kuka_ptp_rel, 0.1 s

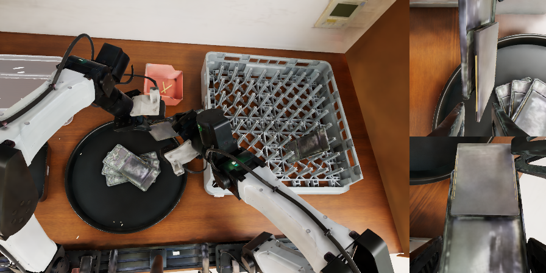R joints 29 77 42 -5 -1 -107, 333 -55 158, 67 41 -62, 37 54 75, 73. L joints -17 109 86 -57 31 70, 348 45 136, -3 -54 -84, -100 2 2, 25. Camera 48 -12 760, 39 -15 -91, -3 -99 15

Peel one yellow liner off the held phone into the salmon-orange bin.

R: GRIP(53.6)
L: PTP_REL {A1 0.02, A2 -0.03, A3 -0.07, A4 -0.06, A5 -0.01, A6 0.03}
L: GRIP(25.3)
